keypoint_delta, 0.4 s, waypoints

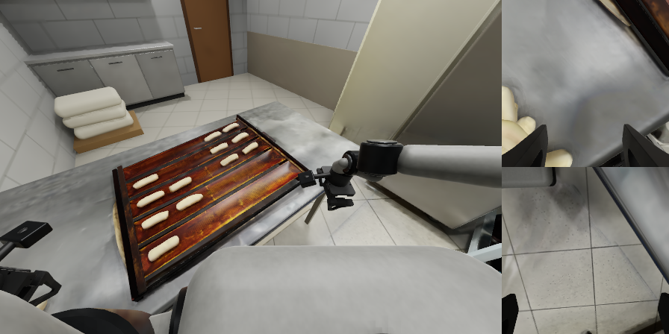R 250 446 297, 2 100 3, 1 -3 100, 89. L -420 400 47, -5 98 19, 100 6 -8, 48. Base. Camera 568, 0 72 69, 100 0 0

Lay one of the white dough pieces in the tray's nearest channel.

R500500500500500500500500500 L467508467500499514491501495
